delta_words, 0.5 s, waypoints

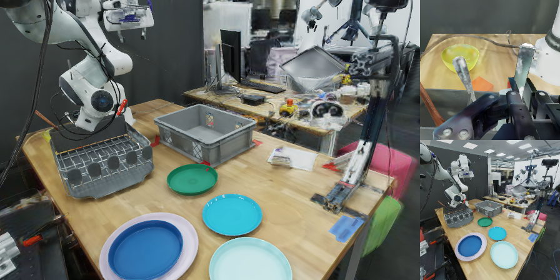R -538 343 1035, -55 35 75, 80 -4 60, 14. Camera 540, -2 43 90, 100 5 0

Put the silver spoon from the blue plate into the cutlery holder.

R right 2 down 19 away 3 tipaway 2 close 14
